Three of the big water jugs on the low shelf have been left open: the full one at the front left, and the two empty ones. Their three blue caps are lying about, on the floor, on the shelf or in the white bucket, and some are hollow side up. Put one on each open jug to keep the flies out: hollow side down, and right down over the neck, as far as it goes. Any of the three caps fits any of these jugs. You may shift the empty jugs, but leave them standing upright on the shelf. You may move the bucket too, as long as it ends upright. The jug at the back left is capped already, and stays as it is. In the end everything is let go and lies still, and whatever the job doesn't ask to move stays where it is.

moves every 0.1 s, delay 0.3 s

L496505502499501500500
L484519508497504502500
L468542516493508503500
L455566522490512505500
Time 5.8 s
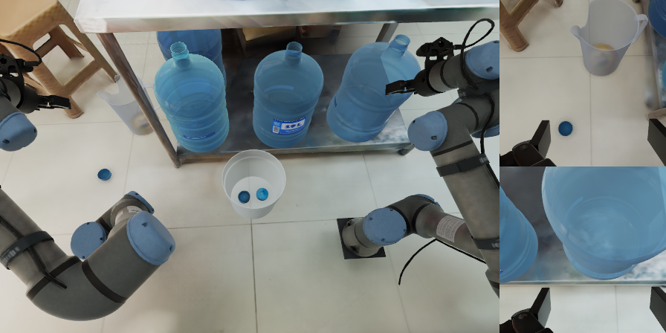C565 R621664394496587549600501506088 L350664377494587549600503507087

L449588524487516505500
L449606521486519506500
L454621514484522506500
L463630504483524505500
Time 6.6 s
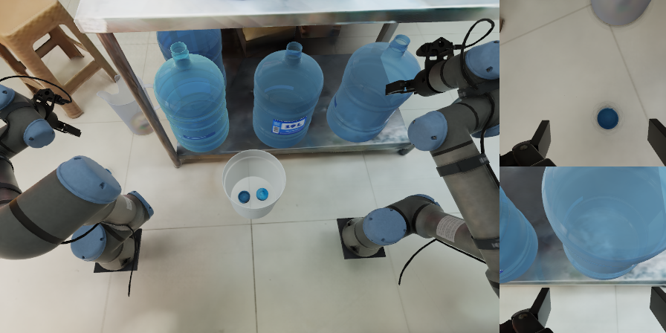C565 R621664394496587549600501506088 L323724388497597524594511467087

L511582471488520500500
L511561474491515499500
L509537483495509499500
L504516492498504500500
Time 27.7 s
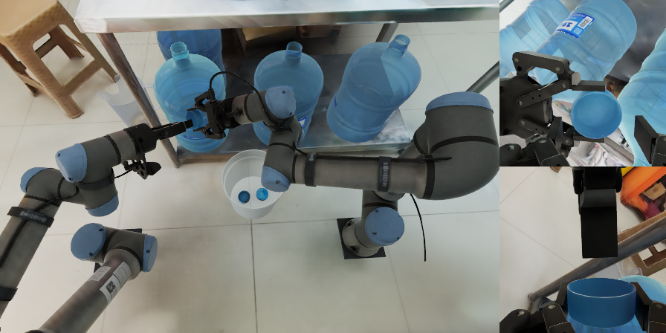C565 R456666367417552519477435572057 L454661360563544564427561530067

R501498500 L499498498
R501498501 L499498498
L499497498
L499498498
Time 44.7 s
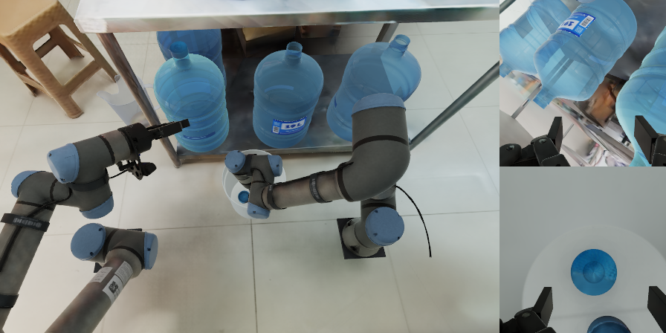C565 R512778349531595499496500400084 L452658359563544564427561530067

hold
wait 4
R501506500500500500488
R503511501500500500488
R505516501500500500488
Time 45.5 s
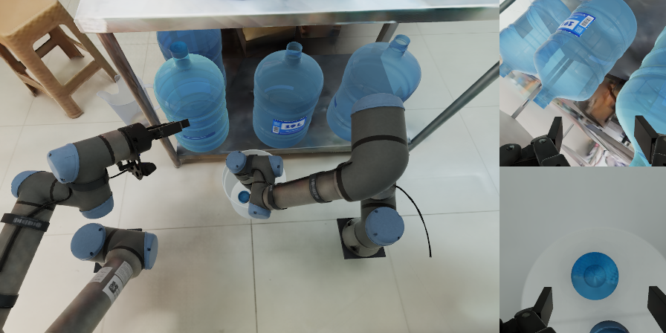C565 R513779350531595499496500400084 L452658359563544564427561530067

R506517501
R505513500
R504513500
R504512500
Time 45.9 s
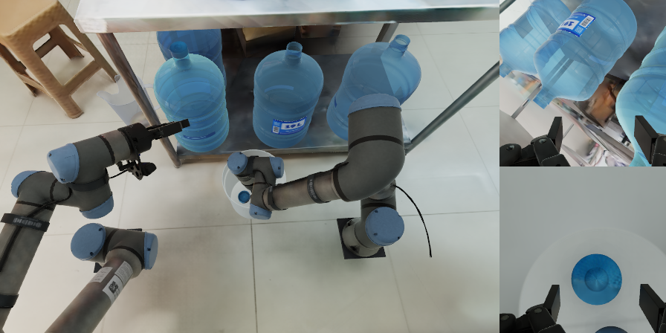C565 R514782350530595499496500400072 L452658359563544564427561530067

R505515500
R505513500
R504512500
R503510500
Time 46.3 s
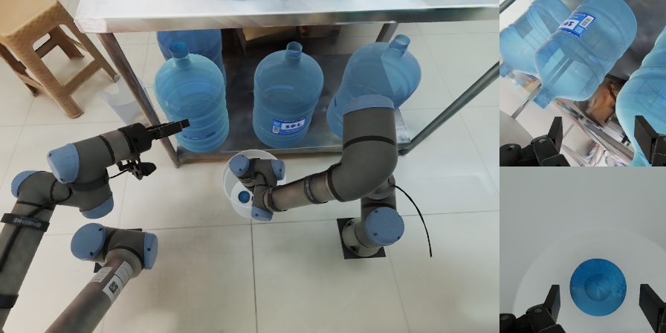C565 R515787350530595499496500400072 L452658359563544564427561530067

R502506500500500500468
R501503500500500500468
R501501500500500500469
R500500500500500500484
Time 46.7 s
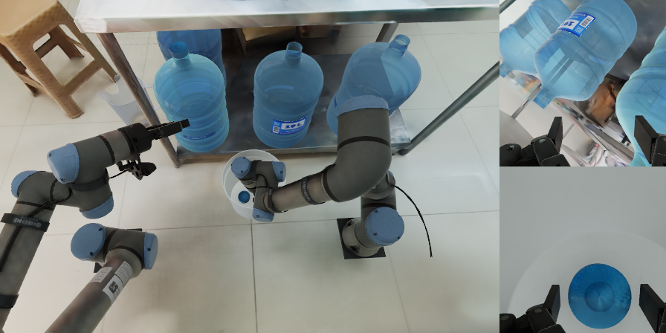C565 R516790350530595499496500400072 L452658359563544564427561530067

R500500500500500500484
R500500500500500500484
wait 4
R498495500
R497489500
R494484500
R494483500
R493483500
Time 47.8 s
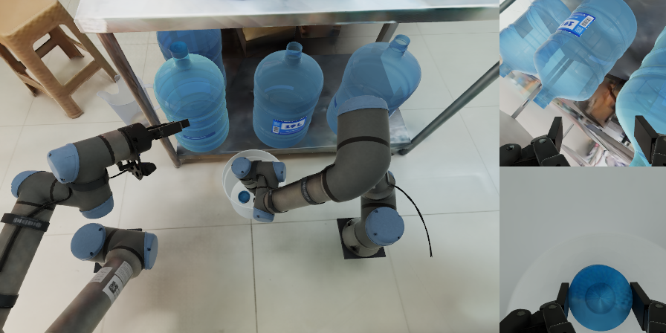C565 R517790350530595499496500400056 L452658359563544564427561530067

R496489500
R497495499
hold
hold
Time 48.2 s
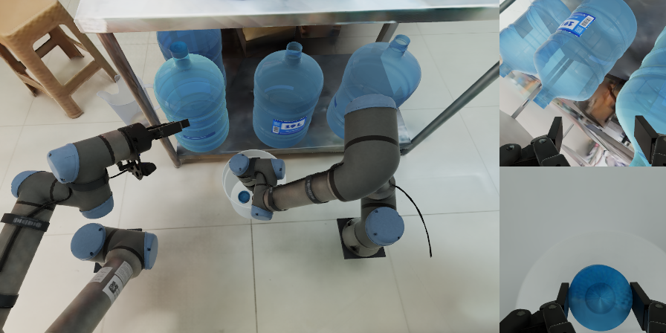C565 R515784350531595499496500400056 L452658359563544564427561530067

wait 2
R496494500
R487480501
R475459501
R466439501
R464422501
R467412501
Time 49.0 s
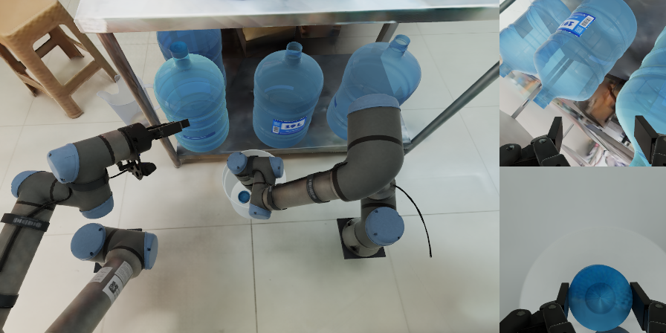C565 R512780350531595499496500400056 L452658359563544564427561530067

R475408500
R483413498
R491428498
R496452498
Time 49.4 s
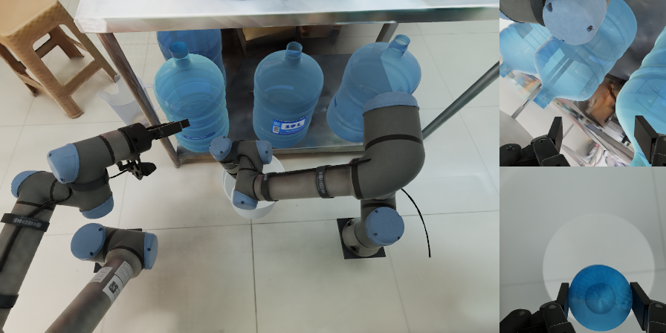C565 R500752351530595499496500400056 L452658359563544564427561530067

R499478499
R500494499
hold
hold
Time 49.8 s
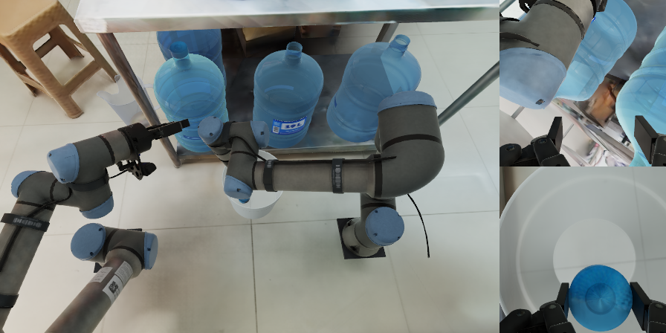C565 R497729351530595499496500400056 L452658359563544564427561530067

hold
R501478507500505503490
R510423524502518510490
R533350543504535519490
R531379534504528515490
R559359531503532518490
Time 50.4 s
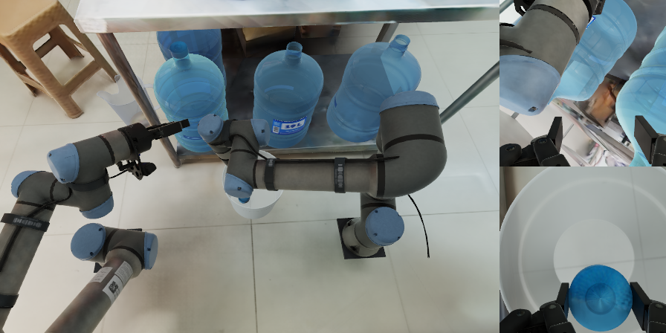C565 R497724352528596498493500400056 L452658359563544564427561530067

R588352522503536519490
R580365519503532518490
R579399504502526515490
R557438498501517510490
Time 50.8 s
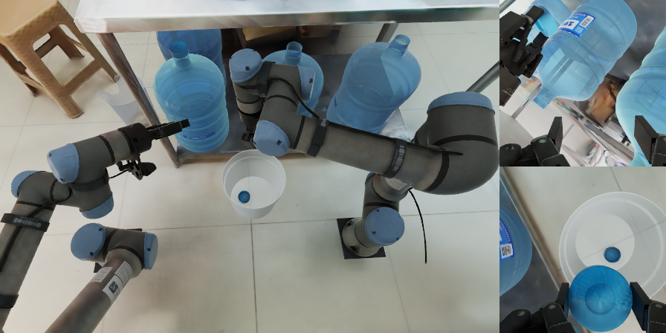C565 R513676363507600497455500410056 L452658359563544564427561530067

R550445498501515509490
R514487499500504502490
hold
hold
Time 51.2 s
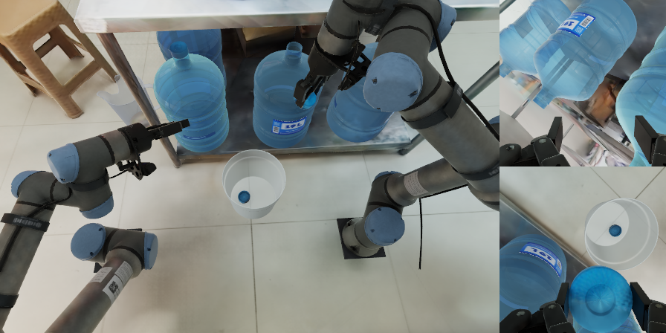C565 R540638365487599501429492430056 L452658359563544564427561530067

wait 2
L503497501502501501500
L510488506507505506500
L523476514515510512500
L539464522522514518500
L557459526528517521500
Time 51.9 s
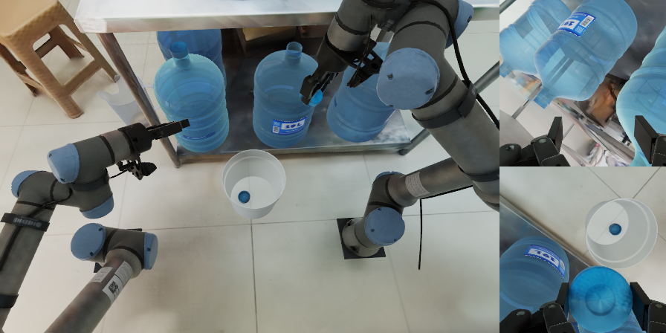C565 R542636365486599501428491431056 L453657359563544564426560532067

L576457525532518522500
L593461519535519521500
L607467508536518519500
L612476494535516516500
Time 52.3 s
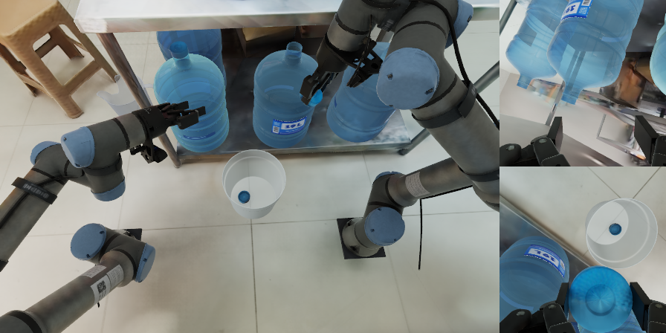C565 R542636365486599501428491431056 L468645366566538565425531558067

L609485481532513513500
L597494471527510510500
L577499470521507507500
L549502477513505504500
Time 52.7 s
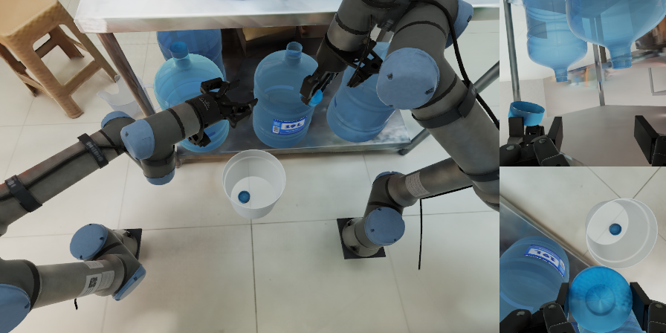C565 R542636365486599501428491431056 L506633366573524564438485577067

L521501489506502501500
L505500497
hold
hold
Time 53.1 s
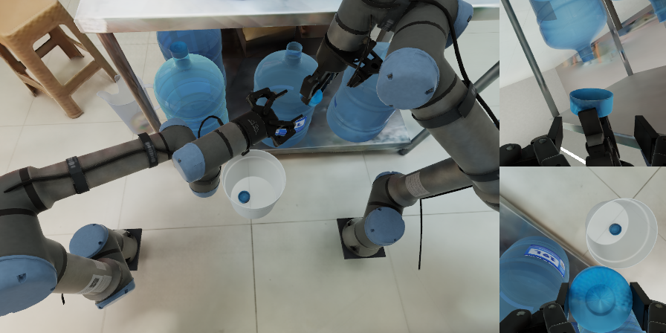C565 R542636365486599501428491431056 L530633356578514562447462575067

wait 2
L505501505500500500508
L509502509500500500508
L512503512500500500508
L512503511
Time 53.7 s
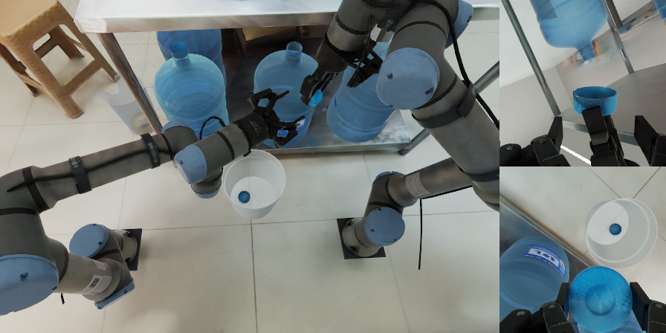C565 R542636365486599501428491431056 L531633356578513562447461575068

L512503511
L512503512
L510503511
L510503510
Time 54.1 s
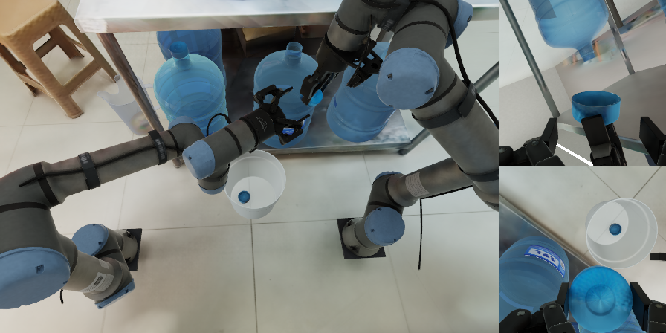C565 R542636365486599501428491431056 L535634359578513562447461575076

L511502510
L512502511
L513502512
L513503511
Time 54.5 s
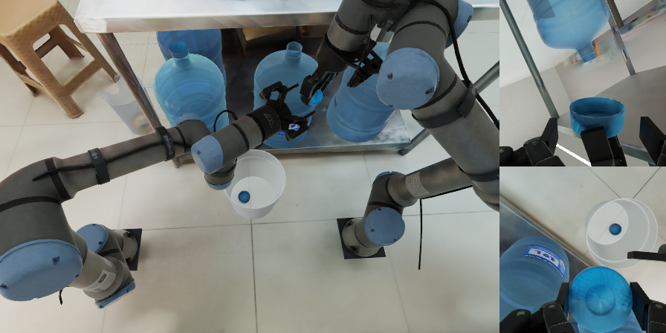C565 R542636365486599501428491431056 L539635363578513562447461575076

L508502508
L503502503500500500464
L500501501500500500464
L500501500500500500465
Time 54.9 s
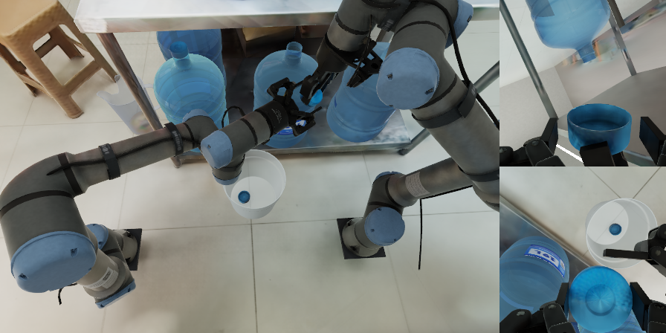C565 R542636365486599501428491431056 L544635366578513562446461575076

L500501500500500501482
L500501500500500501483
L500501500500500501483
hold
